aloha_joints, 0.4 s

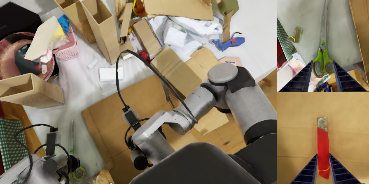R joints -52 -30 74 -129 -35 103 6, 212 -40 57, 26 2 -97, 6 -100 -1, 28. L joints -72 78 -95 -129 60 56 34, 265 235 61, 12 -6 -99, -39 -92 0, 49. Camera 186 -10 989, 17 -11 -98, -52 -85 0
[-1.257, 1.364, -1.657, -2.248, 1.042, 0.970, 0.588, 0.47, -0.899, -0.515, 1.290, -2.249, -0.603, 1.794, 0.112, 0.27]

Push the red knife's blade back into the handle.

[-1.257, 1.364, -1.657, -2.248, 1.042, 0.970, 0.588, 0.49, -0.947, -0.493, 1.341, -2.174, -0.620, 1.764, 0.299, 0.13]
